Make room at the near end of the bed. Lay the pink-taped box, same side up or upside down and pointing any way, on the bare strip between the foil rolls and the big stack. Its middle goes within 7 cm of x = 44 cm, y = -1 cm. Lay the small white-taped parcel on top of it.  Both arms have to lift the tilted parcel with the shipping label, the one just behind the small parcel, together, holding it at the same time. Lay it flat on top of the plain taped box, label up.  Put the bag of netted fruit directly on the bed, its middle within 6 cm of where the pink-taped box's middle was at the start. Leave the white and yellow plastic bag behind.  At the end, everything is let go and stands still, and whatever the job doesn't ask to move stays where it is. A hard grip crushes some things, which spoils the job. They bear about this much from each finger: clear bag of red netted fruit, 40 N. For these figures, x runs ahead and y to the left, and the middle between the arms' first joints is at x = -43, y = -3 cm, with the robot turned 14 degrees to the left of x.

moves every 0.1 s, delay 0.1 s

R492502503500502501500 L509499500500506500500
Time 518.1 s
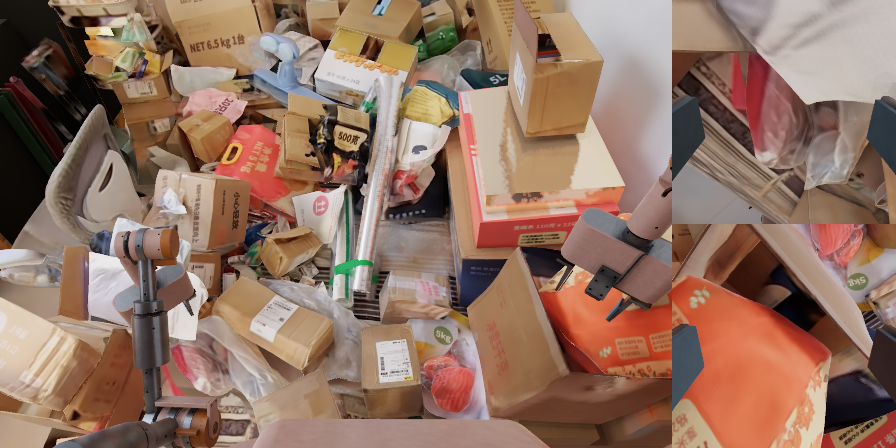C548 R601652341500600500427500569078e637538280 L399712363496600503574501568078e417692302

R484505503498504501500 L520497500499512500500
R469508508498508502500 L537494499499522499500
R458511511497511502500e485511532 L550491499499530499500e493500502
R448514514496513503500e483516540 L560490499498536499500e491498506
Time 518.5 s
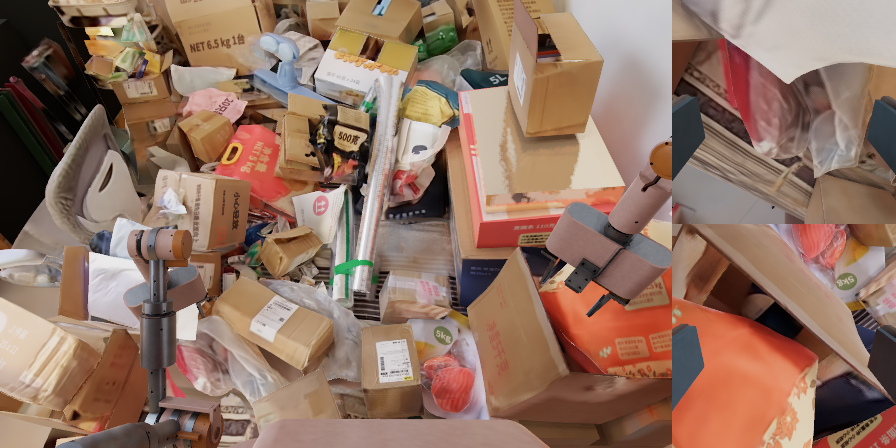C548 R590654345497600499437498578078e632539287 L412710363498600503590501543078e418692303

R443517516496514504500 L562490498498540500500
R443524515495515503500 L565492497499540498500
R445529514494516503500e472525544 L567494497499540496500
R452538511493516502500e479535547 L565500497499540494500e495492512
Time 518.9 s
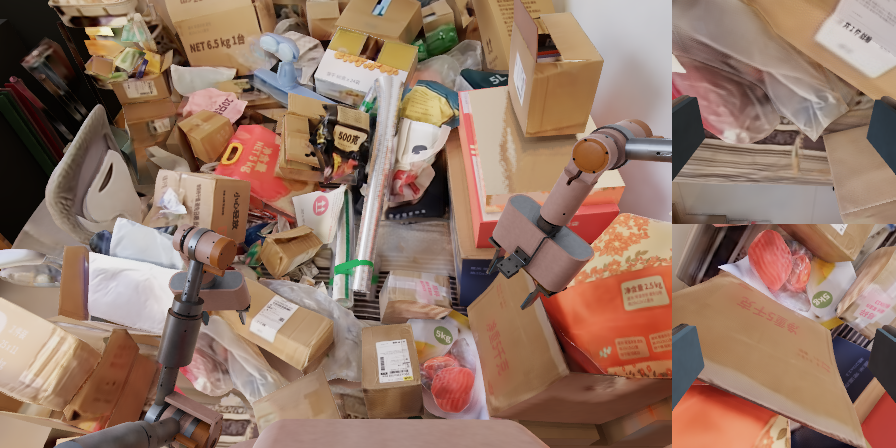C548 R571660352491600496455500589078e623545301 L433707362501600502600500494078e418691305

R457544508491515502500 L563504497499539492500e488491514
R467551504489514501500 L556510495498537491500
R474555502489513500500 L554513495498534489500
R482559499489512500500e493555539 L553518495497533487500e491494509
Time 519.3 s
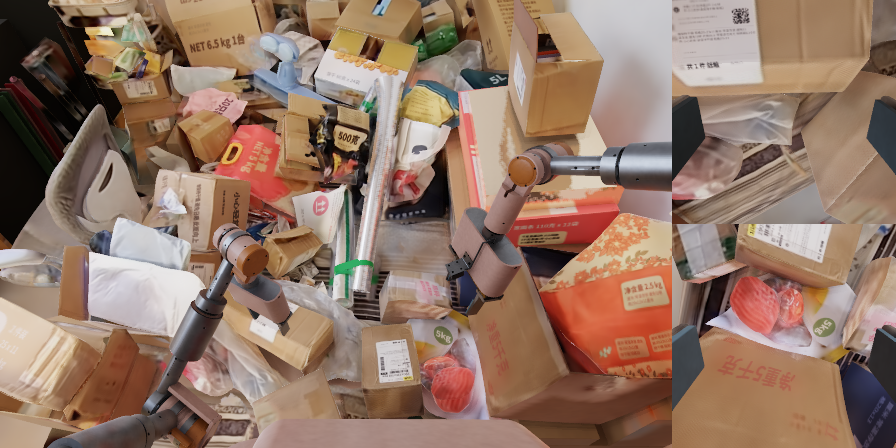C548 R555680358486598486479511597078e614562320 L461711360515599496576486436078e417688309

R486560497488511500500e500562537 L553521494497532485500e487491512
R489561495487510500500 L548524494496532485500
R490561495488510499500 L548526494495531484500
R491556494489510499500 L546525494495529485500
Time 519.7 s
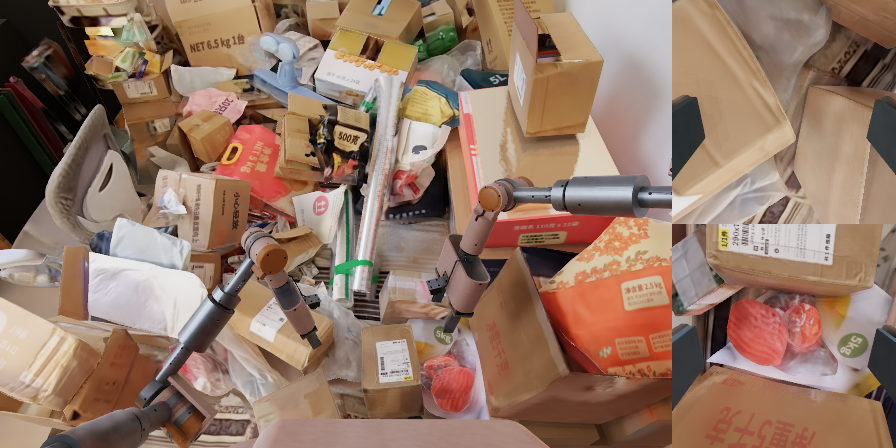C548 R550704359483595474495525597078e612584332 L483721358532593480531470410078e415684313

R492551494489509500500e501562517 L544523494495527485500e508479519
R494538494492506500500e506553511 L533516495496519489500e504479520
R494527495494504500500 L520511497497512494500
R495513495496502500500 L510505499499506498500
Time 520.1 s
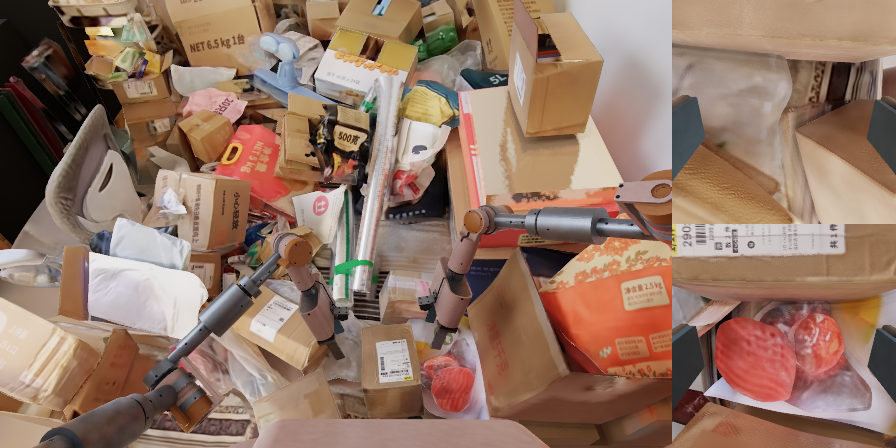C548 R549719359481592466505536593078e611601337 L496728356538585465496463407078e418679318

R497505496 L504501500
R498502495 L501498499
R498501495
R498501495
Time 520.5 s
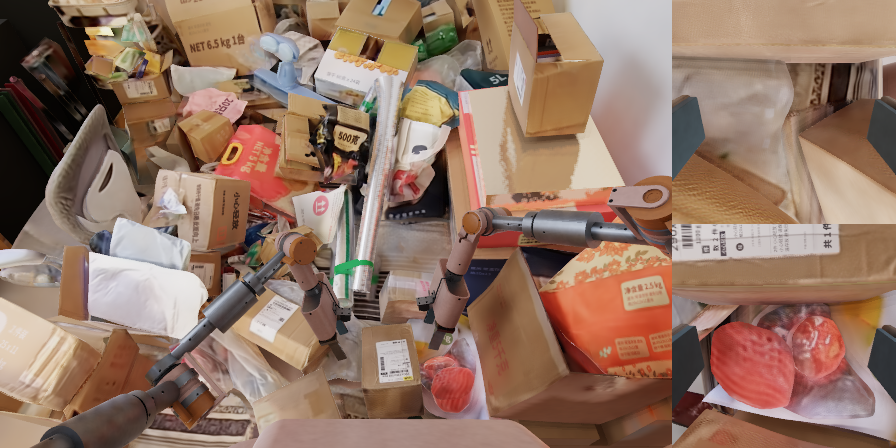C548 R549720359480592466506536593078e611604338 L497729357538585464495463407078e420678319

R499501497
R499501498
hold
hold
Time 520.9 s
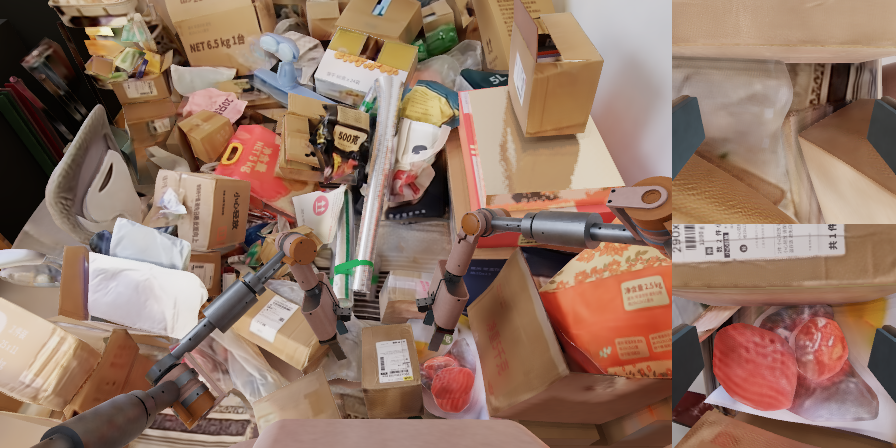C548 R548720358480592465506537593078e611605338 L497728356538585464496463407078e420677319

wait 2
R500507497500500501500 L504506499499501500500
R499514494499500502500 L509511498498501501500
R498522490 L513517495
R498527489498501501500 L514521493499500502500e503494504
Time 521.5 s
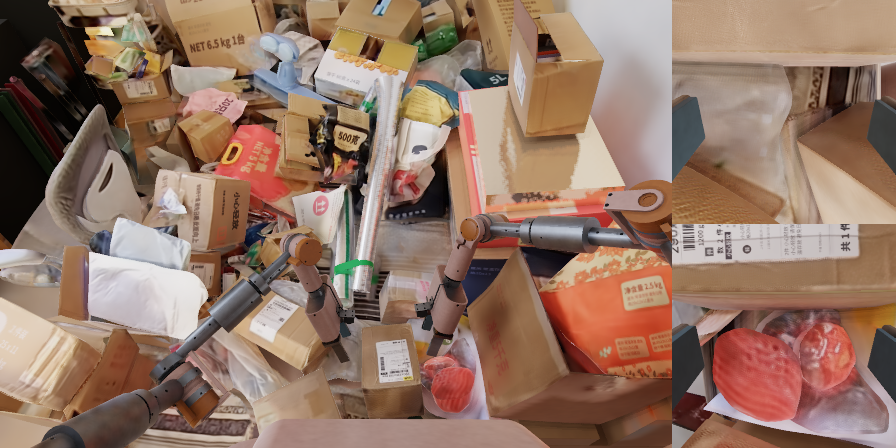C548 R547724356479591464505538592078e611607338 L500731356537585463495461408078e422677319

R497528489e505527501 L512524491e499495504
R498528489e505526500 L508525491
R497522491 L506520492
R498518492 L505516493
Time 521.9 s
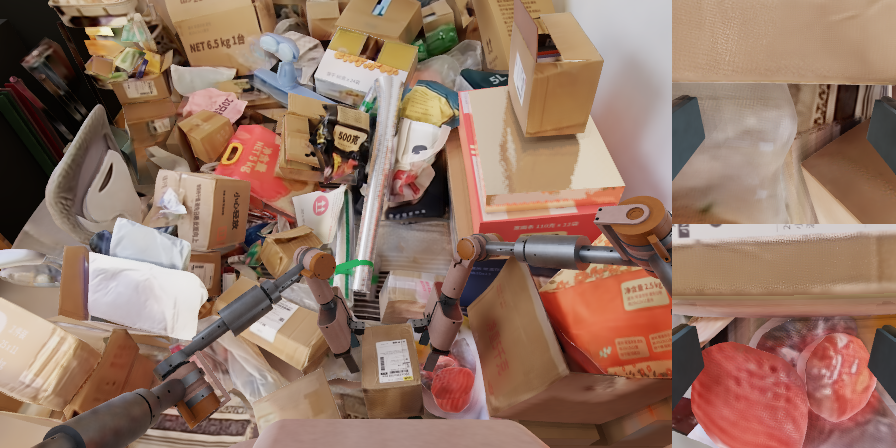C548 R546736351478590462505539592078e611617338 L505741352536585462496461408078e423676320

R495511496 L508508496e500494505
R490505499 L511501499e502489508
R488502500 L510500501
R489501500 L511498501
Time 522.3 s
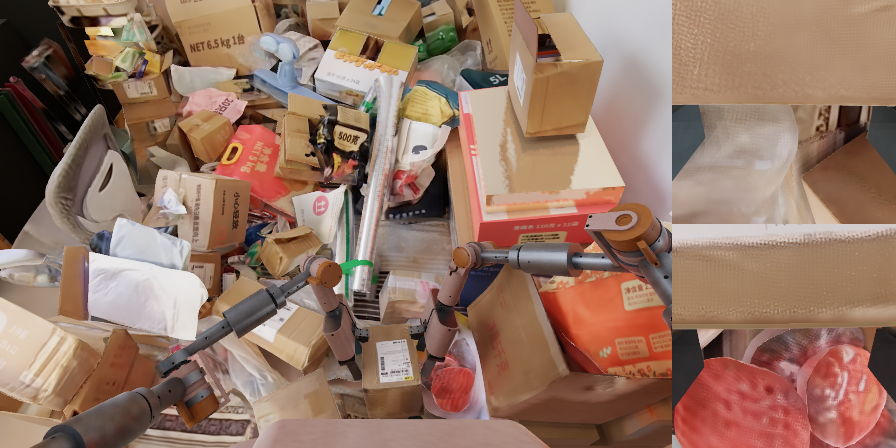C548 R545739350479590462505539592078e610620339 L507744351534585461495460408078e424674321

R490501500 L511498501
R490501501 L511498501
R492501501 L508498501
R493500501 L507498501e499496503
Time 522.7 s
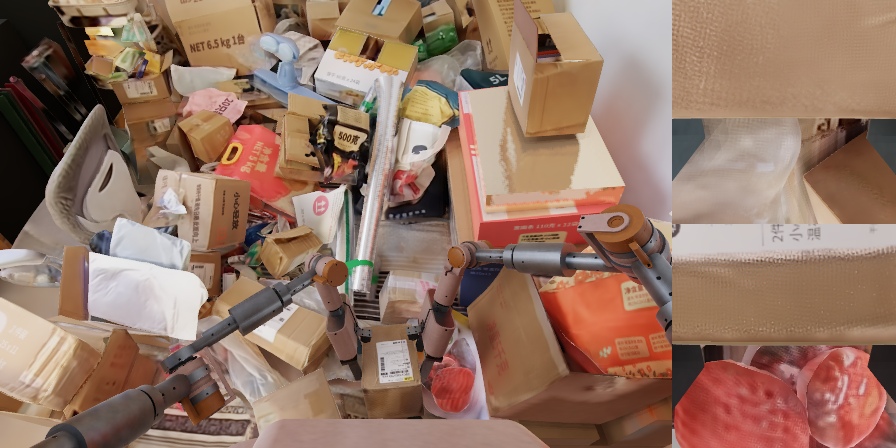C548 R544739350481590462505540592078e608620339 L508744351532586461495460408078e427673321

R493500501 L507498501e499496503
R494500501 L506497501
R494500502 L507497501
R494500502 L507498501
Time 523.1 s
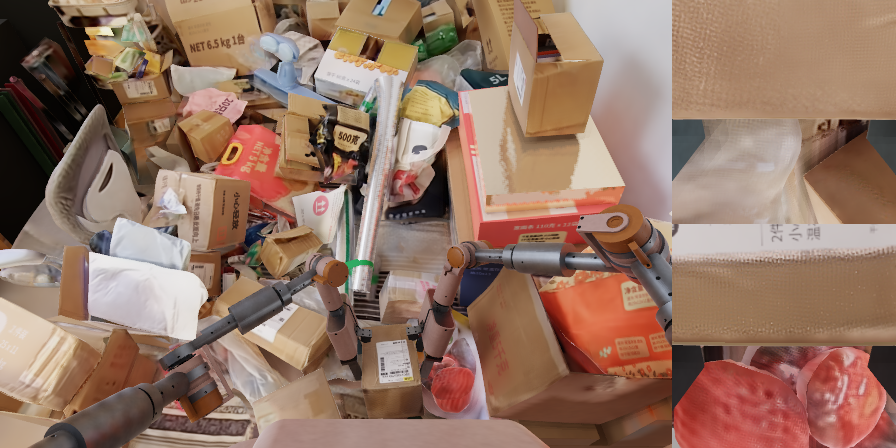C548 R544740350481590462505540592078e608619339 L508744351532586461495460408078e426672322

R493500501 L507498501
R493500501 L507497501
R494500501 L506497501
R494499501 L507498501
R493499501 L507498501
R493500501 L506497501
R494500502 L506497501
R493491505 L506490504
R491483507 L505481507
R490475508501501502500 L503472508
R489469509503501503500 L502467509502499499500
R488462507506501504500 L502459507505499500500
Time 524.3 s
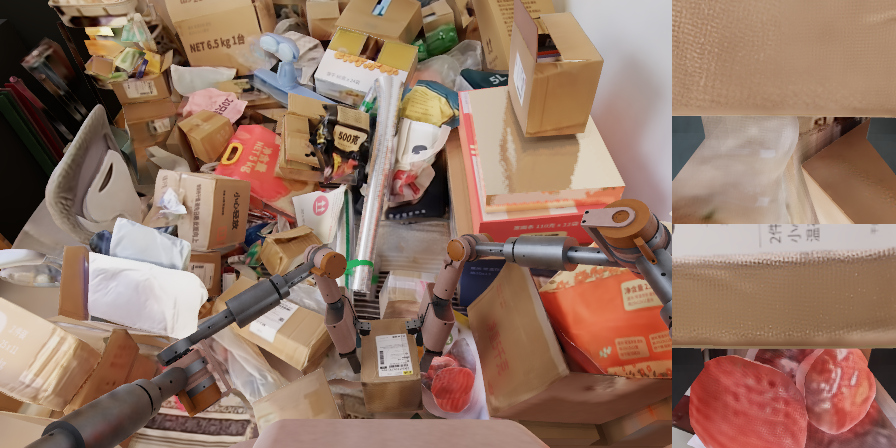C548 R543734352480591463505539592078e608615339 L507738353532587462495461408078e425670324

R488457504508501504500 L501454505508500501500
R487452500511501505500 L500449501512500501500
R487450496514501506500 L500445498514500502500
R485449492515502507500 L497445494515502502500
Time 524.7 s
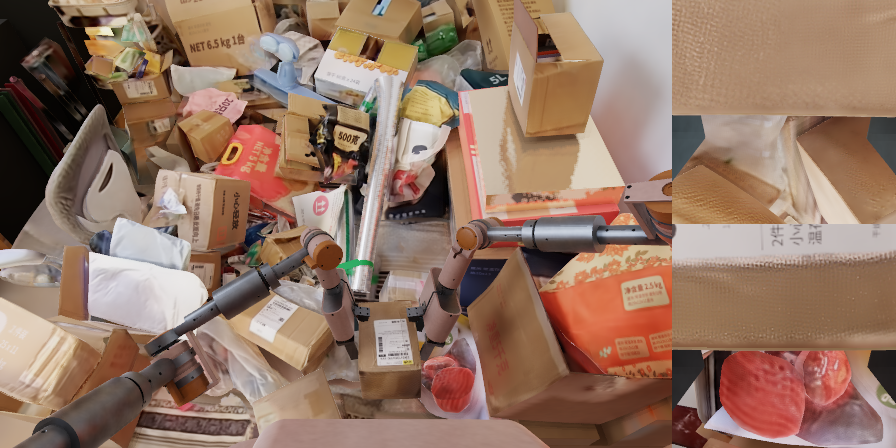C548 R541717353477594475504527596078e613598336 L504720355527592473496473404078e419667327

R482450490515502507500 L496445493515502502500
R473456483512504505500 L487453487513504501500
R465462477510505504500 L480460483510506500500e485501501
R457474472507507503500 L472475479506507498500e480511494
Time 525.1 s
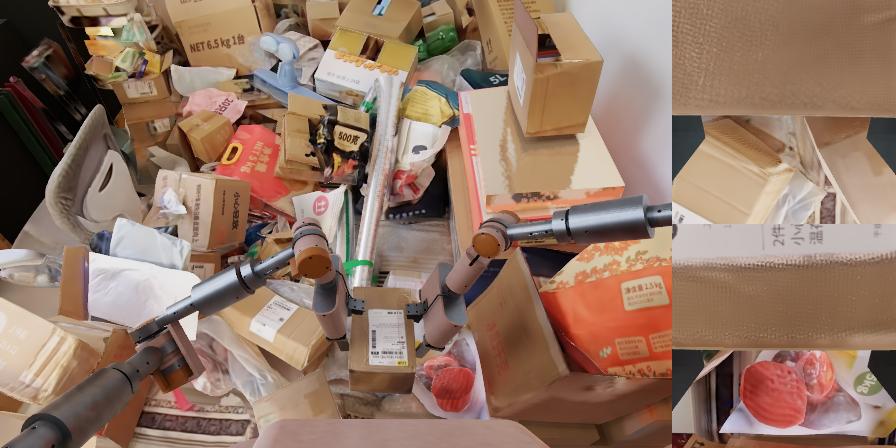C548 R533699345471595495510508599078e612576328 L496698350520597491490493401078e412663330

R453484469504507501500 L469486476503507496500
R450493466501507500500 L466496475500507496500
R449496466500507501500 L465500475498508497500
R449497467500508501500 L466502474498508497500e472520483
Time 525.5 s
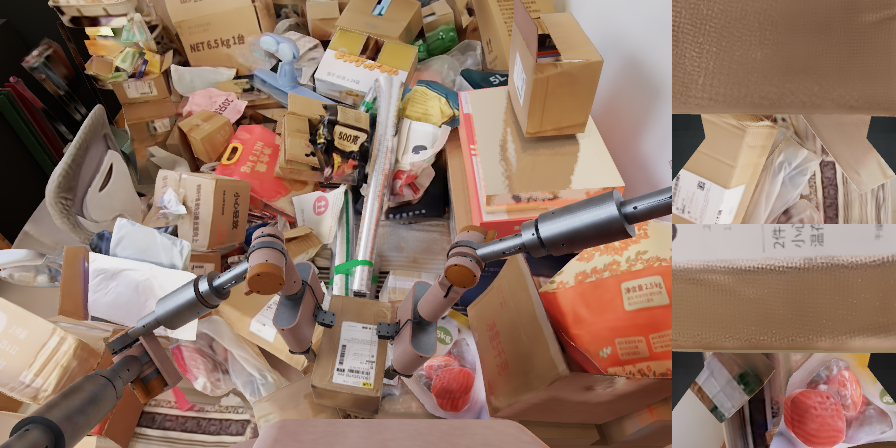C548 R516696332472596500522507597078e592565322 L481696341521597490478495403078e400668326

R449498467500508501500 L466501474498507496500e473521481
R448498467500507501500e470515502 L466502473498507496500
R447497467500507501500 L465502473498508497500
R450496472500505502500 L470503477498507497500
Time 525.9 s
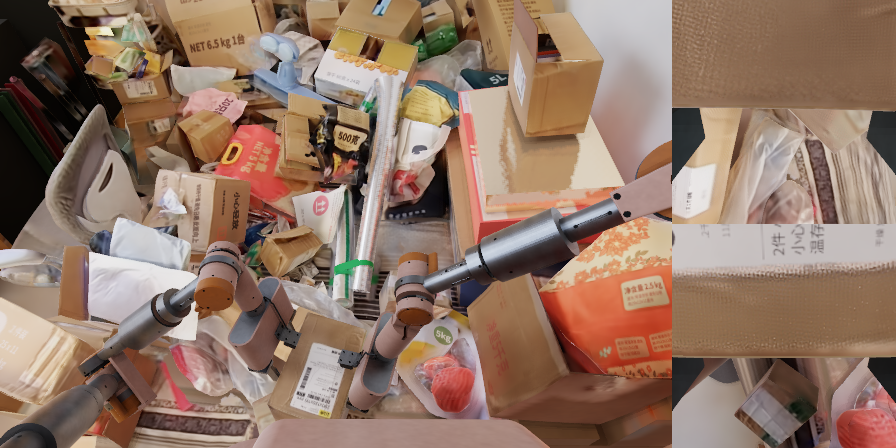C548 R502697319476597503534506594078e577566320 L467696332523596486468494406078e389674320

R457498475499504503500e496557528 L476503480498505497500
R470506484499503503500 L487510486498502498500
R479512492500501503500 L496517492
R487513498e501534512 L502516496
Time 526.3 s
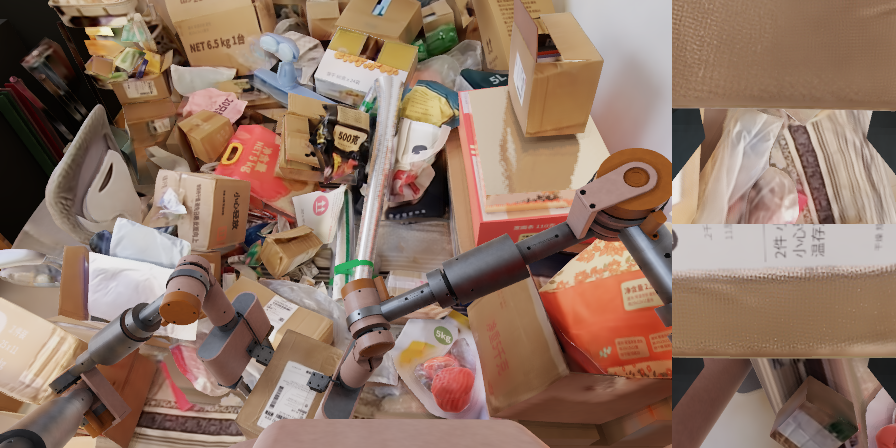C548 R490701311477597504540506592078e576586330 L456701326522596483461493408078e379677314

R490510499499500503500 L505512497
R492507500499500503500 L506509497
R492505501 L506507498
R492501502e504516505 L506504498
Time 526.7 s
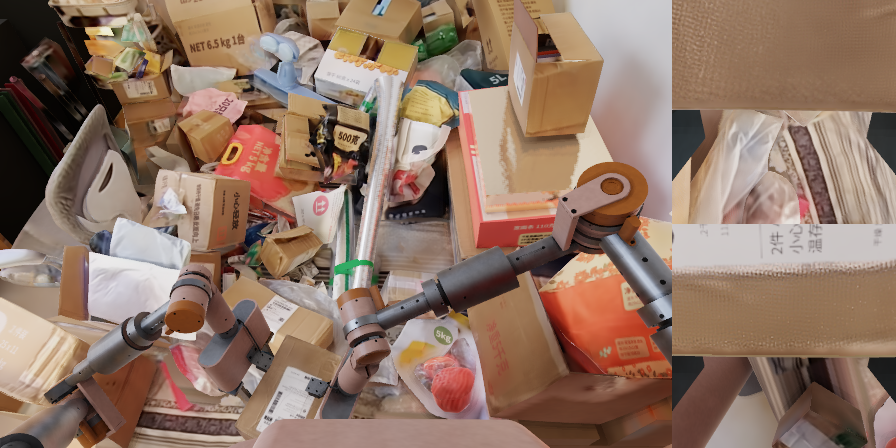C548 R489705311476597503540507592078e576594333 L456705326522596483461493408078e377679311

R493498502e504514505 L507500498
R493498501 L508498498
R494498502 L508498498
R494498503 L507498498
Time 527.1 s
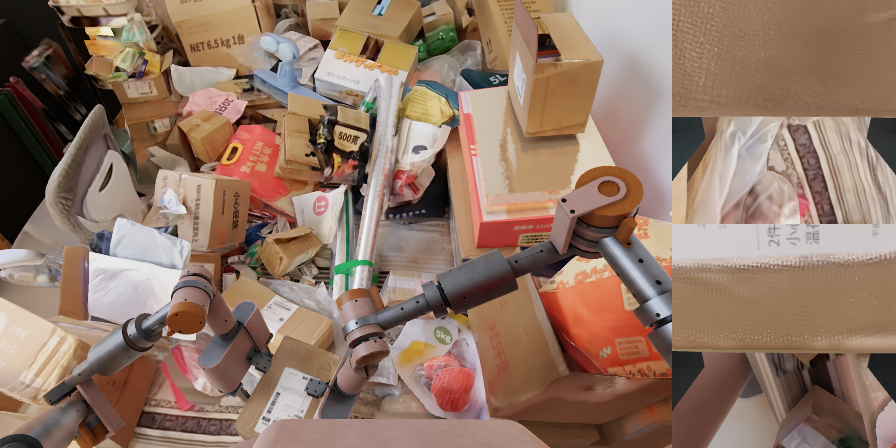C548 R489705311475597503540507591078e577597334 L455706326522596483460492408078e377679311

R494498503 L507498498
R494498502 L508499498
R494498502 L508498498
R494498502 L508498498
R494498502 L508498497
R494498503 L507498498
R494498503 L507498498
R494498502 L508498498
R499497500 L502499500
R505497498 L496499502
R511497495 L491500505
R515497493e517510506 L486501507
R520497495e522512507 L486498508
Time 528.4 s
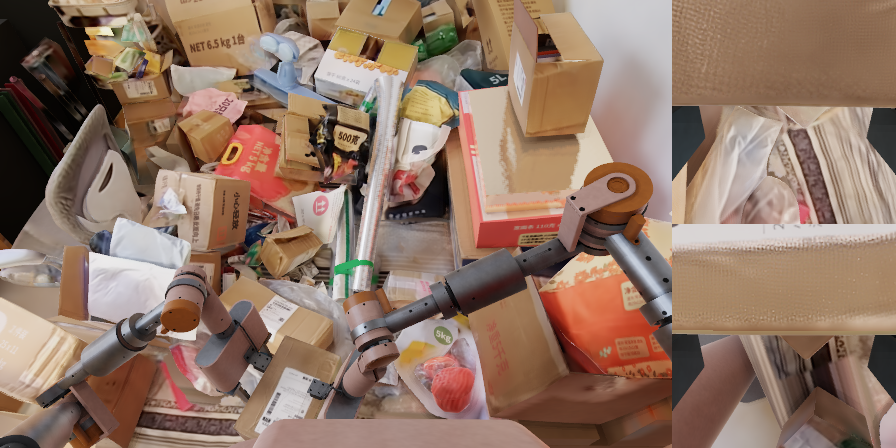C548 R491703309472596504540508592078e582596334 L454705327526595482461493408078e374678310

R523496497500501500500 L489496509
R534494514500511498500 L490492515
R543492530501519496500e536491503 L487490521501497500500
R546491546501525495500e539491501 L490486530502489501500
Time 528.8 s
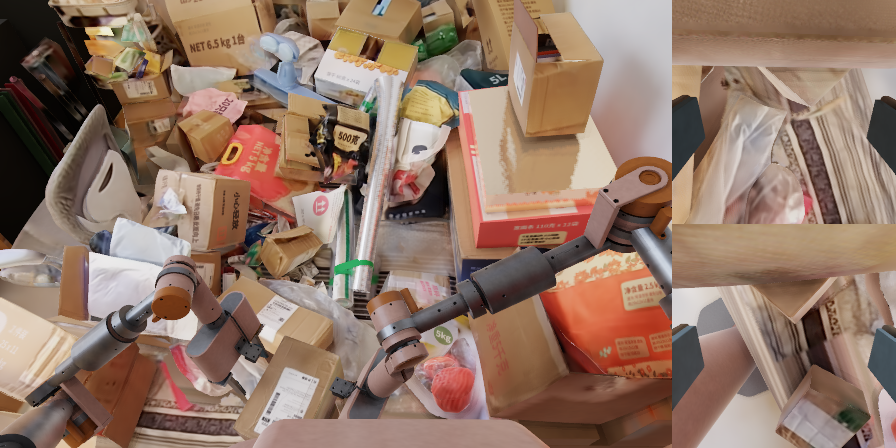C548 R504701314476597508553507585078e592596336 L450703332526595482462493408078e371676311

R545491551500528494500 L494484536503484502500
R544490556501529494500 L501483539504480502500
R545490556501529494500 L505483540505478501500
R542491552501528494500 L505486535504481501500
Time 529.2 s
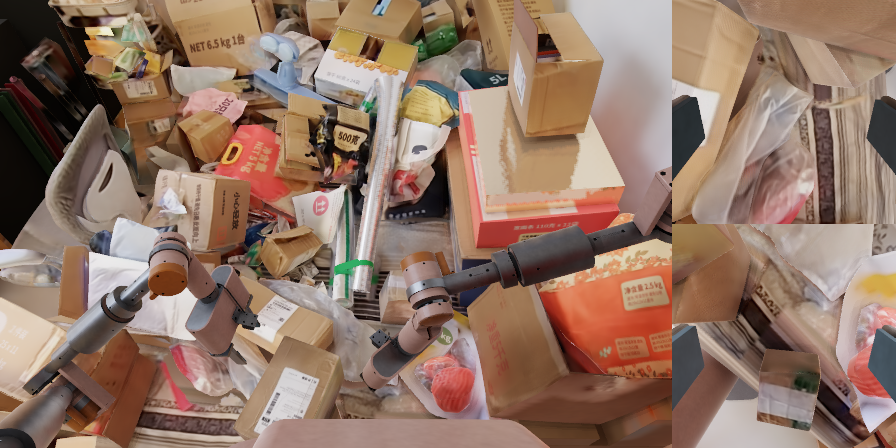C548 R520698332487598515580502560078e604592335 L448697345527596492486496401078e372672315

R539492548501526495500 L504488529503484501500
R528494535500518496500 L503491520502489501500
R519496524500512497500 L502494514502493501500
R509498511500506499500 L501497507501497501500
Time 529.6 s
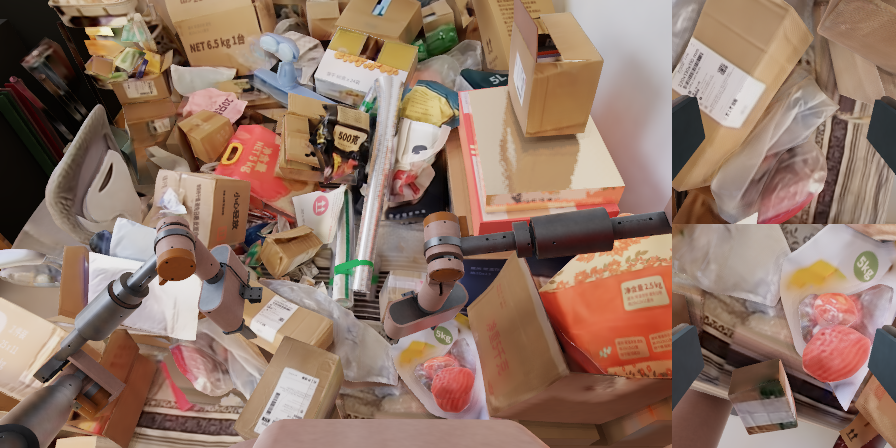C548 R535695350500598517595495530078e611589334 L450693356526597502508500400078e375669318

R502499504 L500499502
hold
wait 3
R502503502501501500500e499500500
R504510506503503499500e495502501
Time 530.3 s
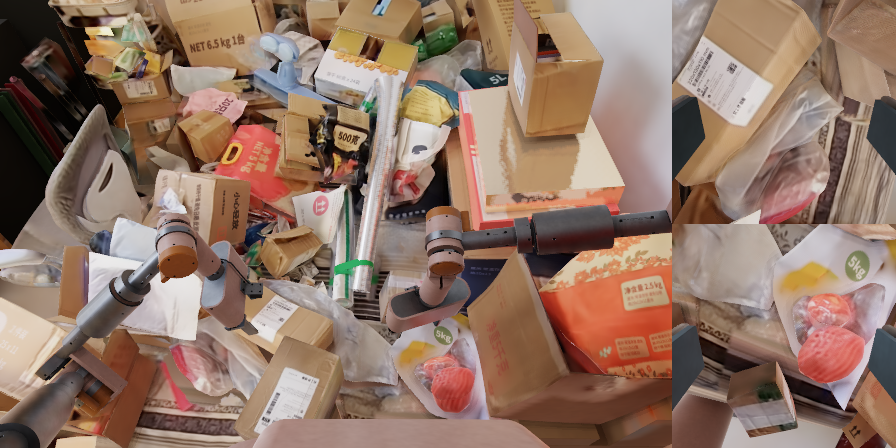C548 R536695351500598518596495529078e611589334 L450692357526597503508501400078e376669319

R508519511505506497500e490505503
R512528516508509496500e486509504
R515535521510510496500e483511504
R516538523512510497500e480512504
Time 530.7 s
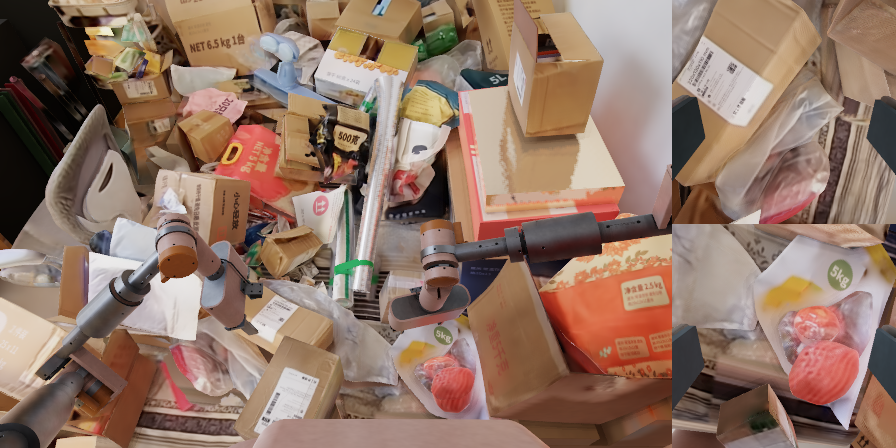C548 R540703357506596527598490516078e607591335 L450692357526597503508501400078e376669319

R516538525514509498500e478513504
R515537525514507499500e477514504
R513535525514506500500e476515503
R510531524514504501500e475515502
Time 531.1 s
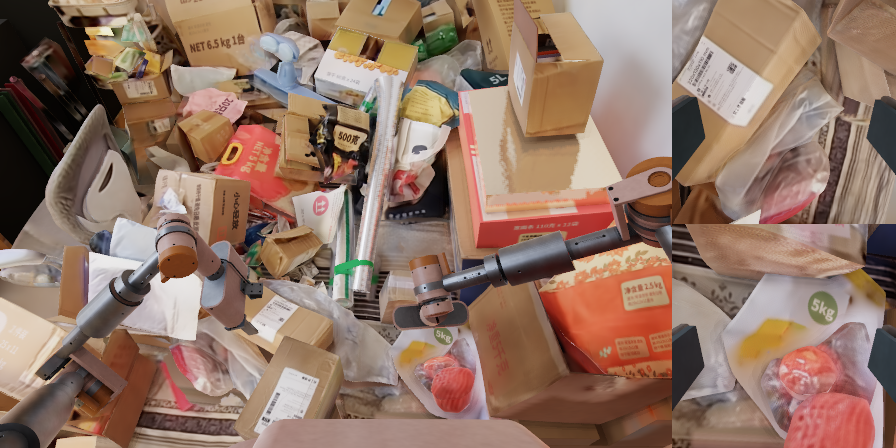C548 R546718367512589544599487499078e598596337 L450692357526597503508501400078e376669319

R505527522513502503500e476514501
R502523519512501504500e478513500
R500519515510499504500e480512500
R498515511507498503500e483510499
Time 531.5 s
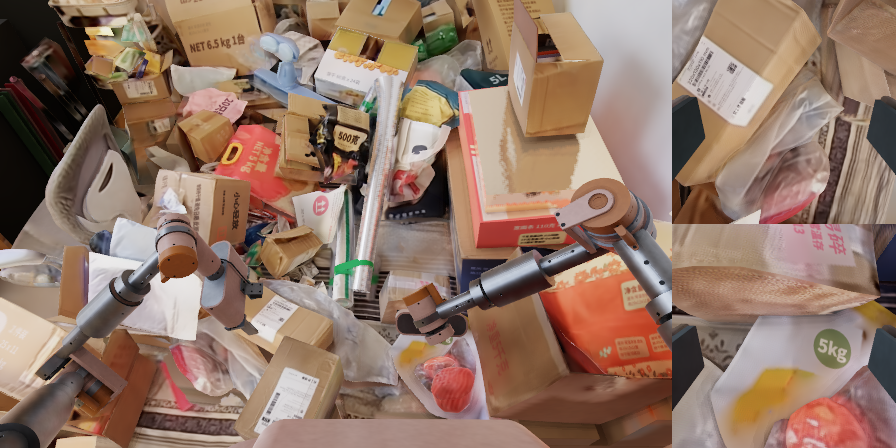C548 R548728376510580559600494493078e589601337 L450692357526597503508501400078e376669319

R497511508505498502500e487508499
R498507505503499502500e492505499
R499503501e497502500
hold
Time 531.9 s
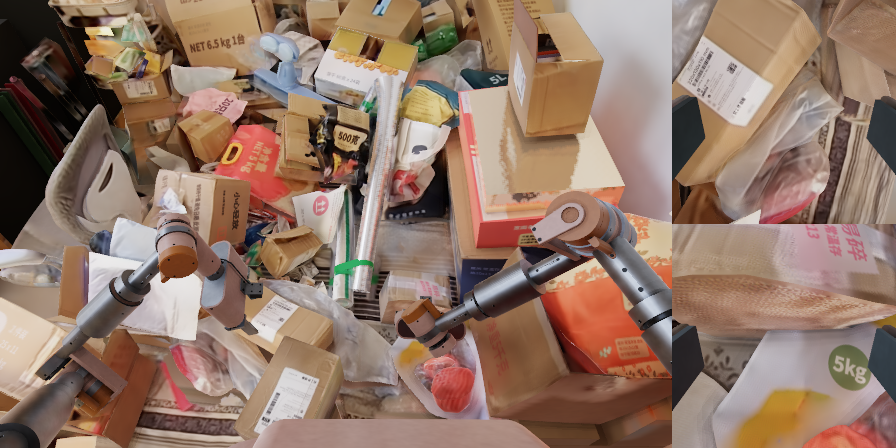C548 R547732379506576564600498494078e585604337 L450692357526597503508501400078e376669319

hold
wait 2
R499511500
R499521501
R499532501500501500500e513542505
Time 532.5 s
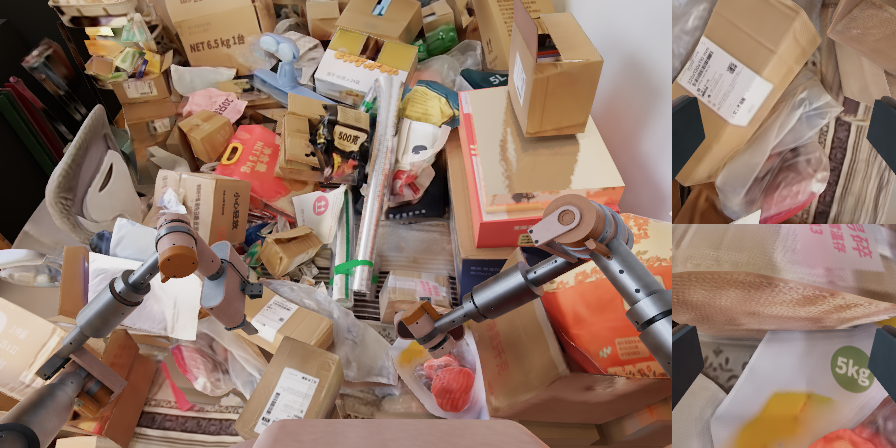C548 R547734380506576564600498494078e585607337 L450692357526597503508501400078e376669319

R499538502e518551504
R501534505499502502500
R501526510
R501515516500501499500e513525499
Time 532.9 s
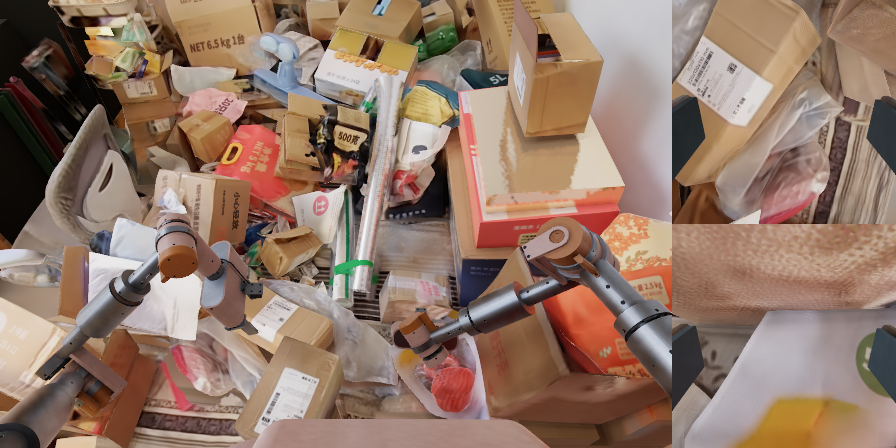C548 R546748382505576564600499493078e590623338 L450692357526597503508501400078e376669319

R502509518500501497500e515524499
R502505519500501498500
R503502519500501497500
R503500520500500495500
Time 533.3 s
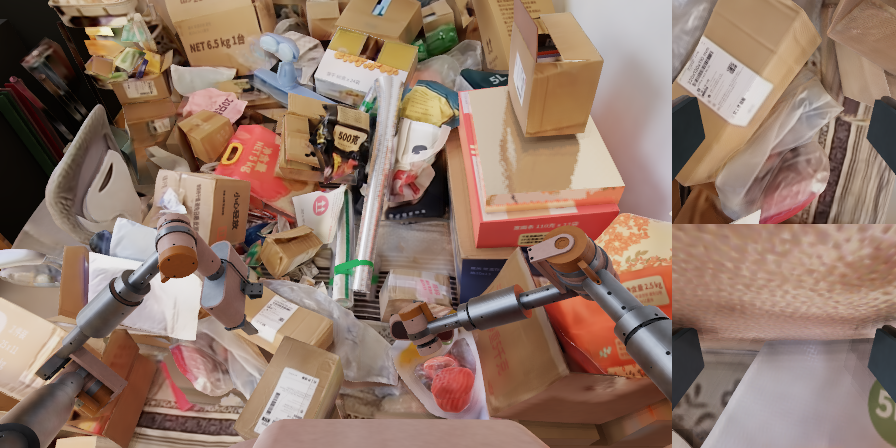C548 R548751390509576564600494494078e592630338 L450692357526597503508501400078e376669319

R502499520500500495500e506514498
R502500520500500496500e509517498
R503501520500502498500
R503500525501501498500
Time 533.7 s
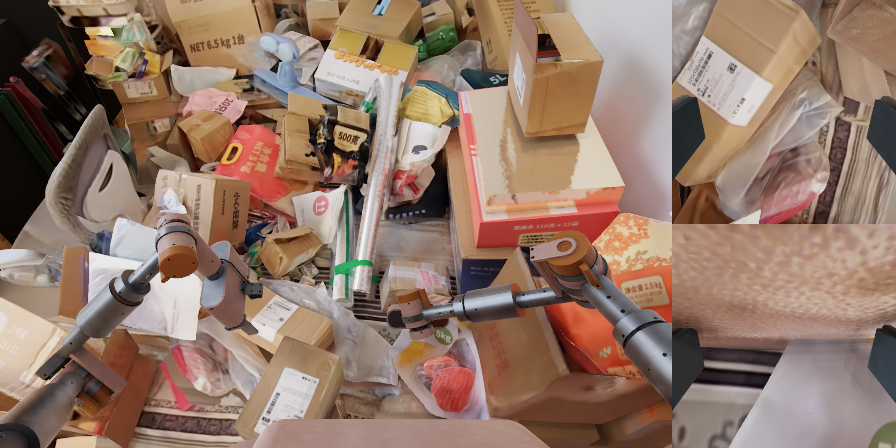C548 R548751397513576564599488494078e593634337 L450692357526597503508501400078e376669319

R503500529501500498500
R503500531e502515497
R504500532e503517496
R504501531501502501500
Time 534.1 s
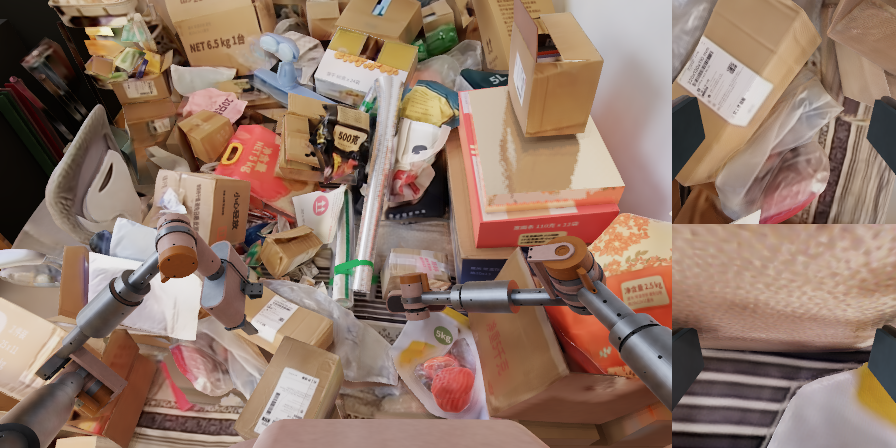C548 R549751410515575565599485495078e592638336 L450692357526597503508501400078e376669319

R505500532
R504500529502502502500
R502500526503502503500
R502501525504500503500e501515496
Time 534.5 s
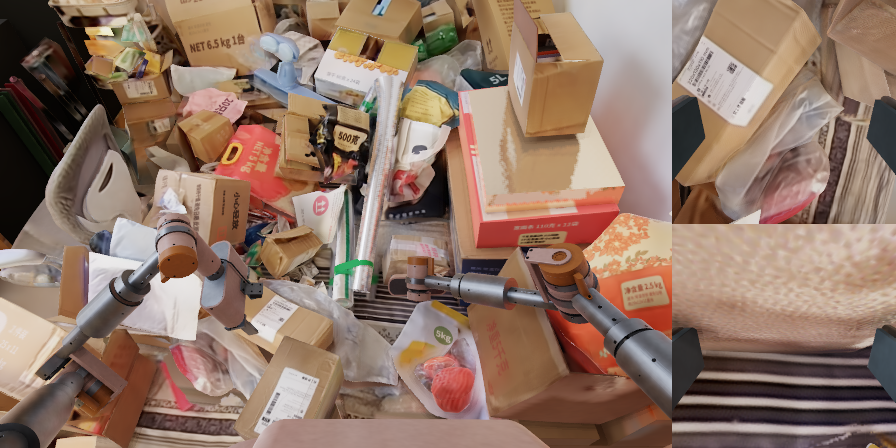C548 R551750421515573566599486493078e591642335 L450692357526597503508501400078e376669319

R503500525504500504500e503515495
R503501523504501506500
R504501524504501505500
R503501522504501504500
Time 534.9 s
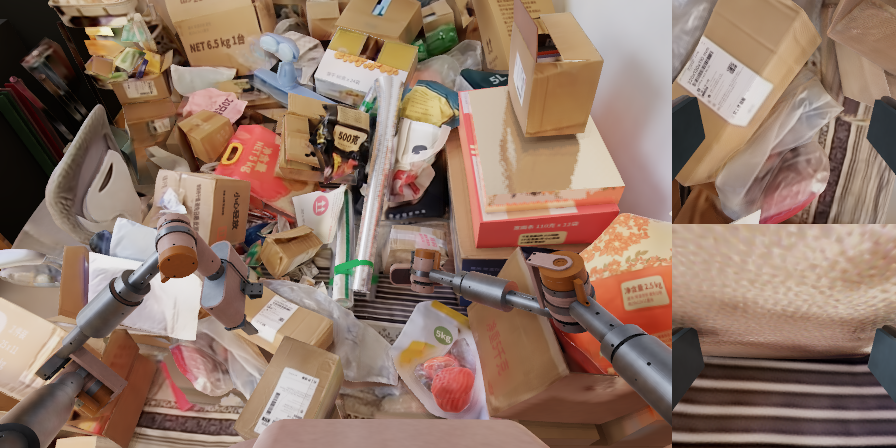C548 R552751433510570571600494492078e590647333 L450692357526597503508501400078e376669319

R503501520503501504500
R499496503495500503500
R498491488488501502500
R493482477481501503500
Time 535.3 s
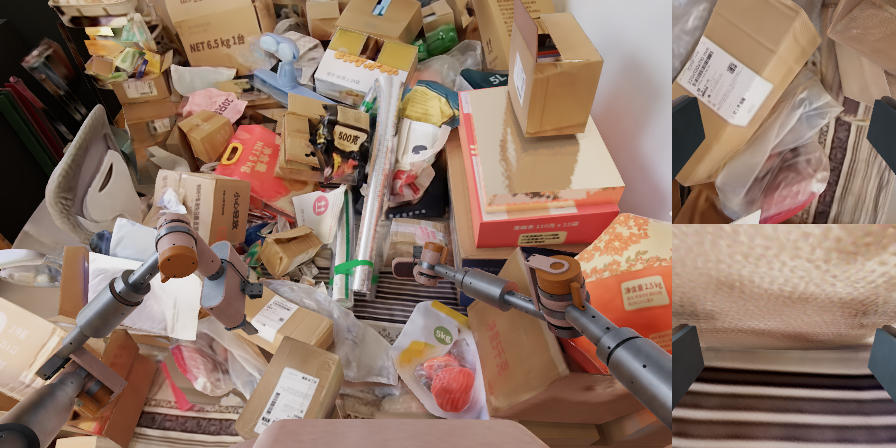C548 R552751435507573568600497493078e590647333 L450692357526597503508501400078e376669319

R492477471476501503500e517482507
R490468467475502504500e513480506
R489462465475503504500
R491454469479505504500
